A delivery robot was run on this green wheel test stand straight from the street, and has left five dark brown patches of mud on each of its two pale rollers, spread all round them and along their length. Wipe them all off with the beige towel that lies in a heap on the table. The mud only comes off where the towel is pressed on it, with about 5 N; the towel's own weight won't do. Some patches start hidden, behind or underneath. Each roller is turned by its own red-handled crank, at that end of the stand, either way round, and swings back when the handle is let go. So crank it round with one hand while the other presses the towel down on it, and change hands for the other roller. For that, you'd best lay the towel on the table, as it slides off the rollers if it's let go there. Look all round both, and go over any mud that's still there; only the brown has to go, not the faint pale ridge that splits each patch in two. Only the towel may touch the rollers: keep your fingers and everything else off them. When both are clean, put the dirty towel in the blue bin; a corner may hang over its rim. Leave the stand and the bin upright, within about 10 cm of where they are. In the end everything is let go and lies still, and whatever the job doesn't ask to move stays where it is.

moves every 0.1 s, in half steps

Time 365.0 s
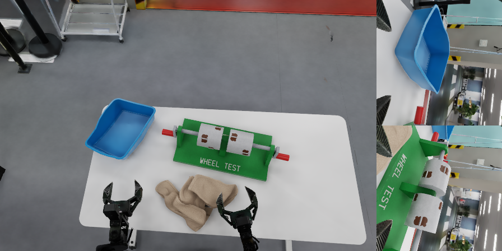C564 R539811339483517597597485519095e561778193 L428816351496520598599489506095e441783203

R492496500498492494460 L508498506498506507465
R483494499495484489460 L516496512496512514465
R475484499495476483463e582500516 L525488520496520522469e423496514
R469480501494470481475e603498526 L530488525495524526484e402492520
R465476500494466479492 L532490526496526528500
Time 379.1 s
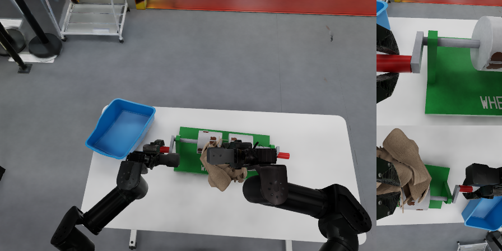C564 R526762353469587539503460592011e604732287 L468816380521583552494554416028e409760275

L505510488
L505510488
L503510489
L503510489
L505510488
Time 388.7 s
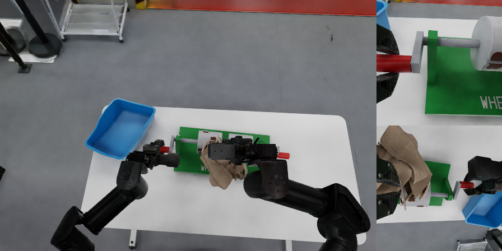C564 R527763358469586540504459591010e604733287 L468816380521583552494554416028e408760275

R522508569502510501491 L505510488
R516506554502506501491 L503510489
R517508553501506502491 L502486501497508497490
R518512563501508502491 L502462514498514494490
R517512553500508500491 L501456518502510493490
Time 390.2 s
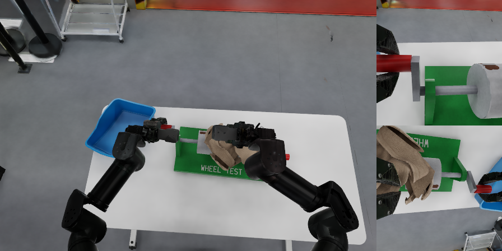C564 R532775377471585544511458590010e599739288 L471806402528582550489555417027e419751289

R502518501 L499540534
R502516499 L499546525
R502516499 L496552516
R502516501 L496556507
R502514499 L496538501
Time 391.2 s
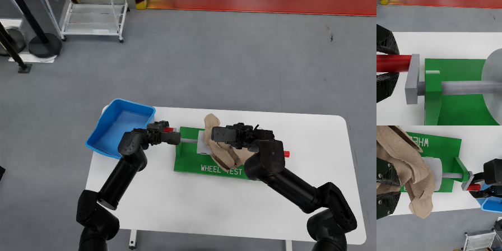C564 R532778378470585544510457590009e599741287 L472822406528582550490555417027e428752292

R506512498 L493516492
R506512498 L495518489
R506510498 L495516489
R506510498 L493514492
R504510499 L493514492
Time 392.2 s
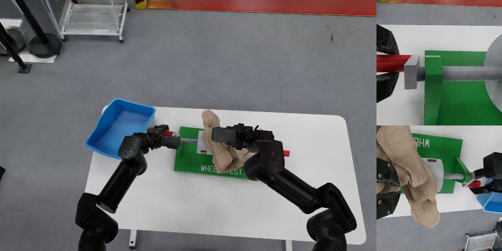C564 R532780378471585543511458590009e599741287 L472826403528582550490554417027e427754290

L496504499
L496504499
L496504499
L496504499
R502506501 L496504499
R502512501 L496504499
R501516502 L496504499
R500520500 L496504499
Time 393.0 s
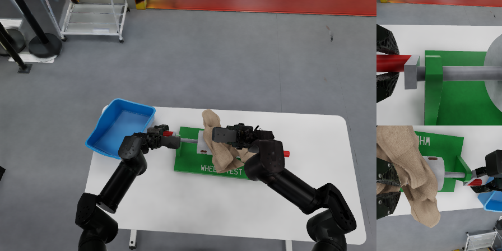C564 R532781379471585544511457590009e599742287 L472826403528582550490554417027e427754290

R499524496 L496504499
R500500500500500500491 L496504499
R500500500 L496504499
L496504499
L496504499
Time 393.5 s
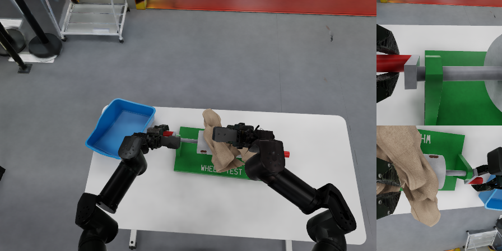C564 R533781380471584545511456589009e599742286 L472826403528582550490554417027e427754290

R498502499 L496504499
R498504499 L496504499
R497504497 L496504499
R497502497 L496504499
R497502497 L496504499
R495508497 L493518481
R493516498 L489534463
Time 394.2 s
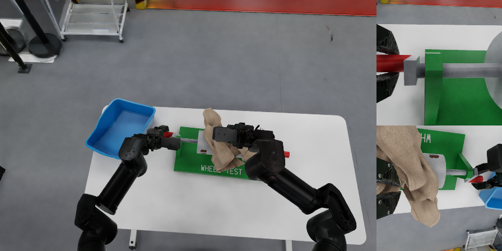C564 R533781381472584546512455589009e599742286 L471828402528581551490555417027e425756288

R492522494 L489534447
R490528488 L488526445
R489528484492498500491 L488512443
R485518485494498502491 L488500445
R482508487 L489486449
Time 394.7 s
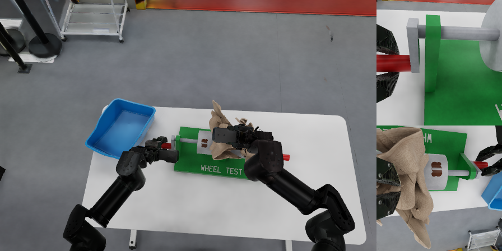C564 R533784380472585545513456589010e598743286 L470830389527582550490555417027e416761279

R480504489 L491474455
R483502492 L492462465
R484502494 L492454473
R484502494496496501491 L493444483
R484502494 L495438491
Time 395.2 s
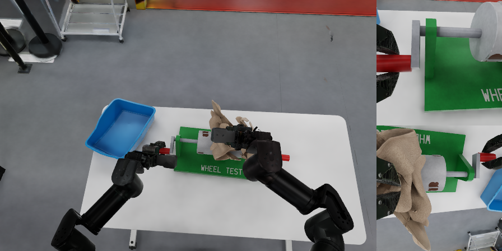C564 R532784380472585545512457589010e598743286 L469821381527583549490553416027e409761275

R484502494 L497434505
R482502495 L498432515
R484502494 L500432527
R484500494 L500432537
R484500494 L501438548
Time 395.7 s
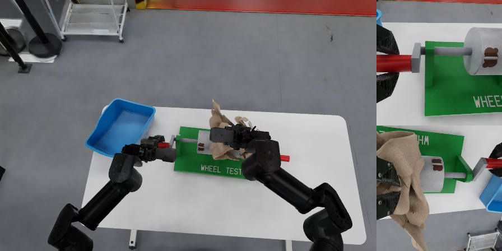C564 R531785380472585544512458590011e597743287 L469808383527583549489553416027e408757278

R484500496 L502448551
R486502496 L502468549
R486502496 L502476551
R486502496 L503490553
R486502496 L503498553
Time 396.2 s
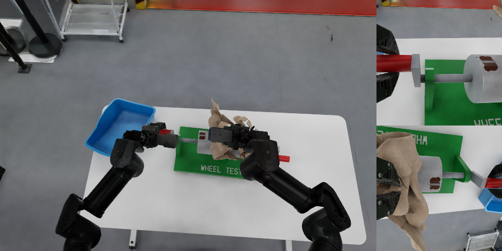C564 R530785380472585544512457590011e596743288 L471803395528582550489554416027e415753286

R486502496 L502512549
R486502496 L501522546
R486502494 L500534537
R484502494 L499544532
R484502494 L498554521
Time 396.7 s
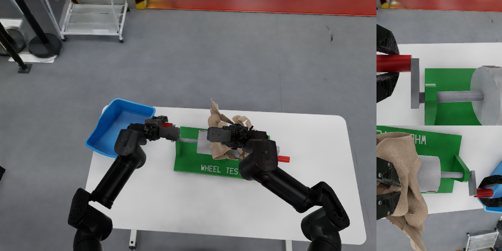C564 R529784381472585544512457590011e595743288 L472810406528581551489555417027e424751291

R486502496 L496558514
R486504496 L494562502
R486504496 L493566492
R486502494 L492566479
R486502494 L492564471
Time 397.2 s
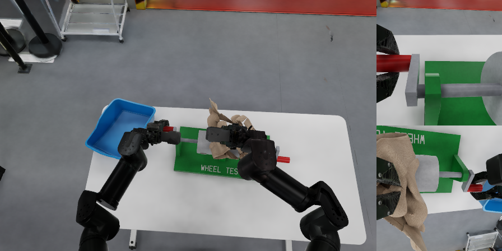C564 R528785381472585544512457590011e595743288 L472821407528581552490556418027e428752292

R486504494 L491558461
R486504494 L490552457
R486504496 L489536453
R486504496 L489532447
R486502496 L488520445
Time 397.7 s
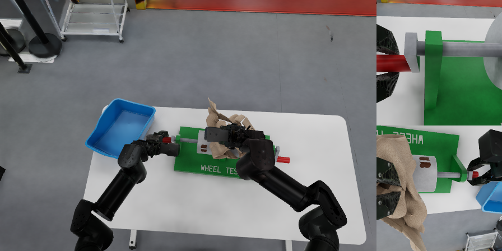C564 R527785381471585544512457590011e594743289 L471830396528581551490555417027e422759284

R488502495 L488508445
R486502494 L489494447
R486502496 L490484451
R486502496 L490470459
R488504495 L492460465
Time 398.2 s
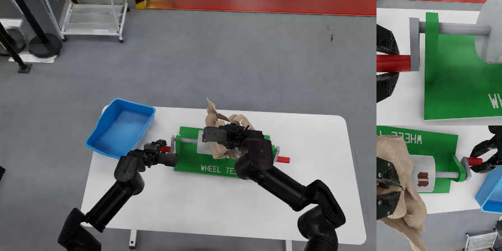C564 R526785381471585544512457590011e593743289 L469827385527582550490554417027e413762276

R488504495 L493452475
R488504495 L493446483
R488504495 L494462493
R488502495 L497464503
R488502495 L495462506
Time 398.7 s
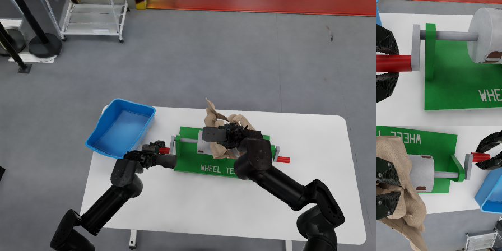C564 R525785381471585544512457590011e592743290 L469818380527583549489553416027e408761274

R488502495 L496458507
R490502493 L496468507
R490502495 L497472511
R490502495 L498474513
R490502495 L498472513
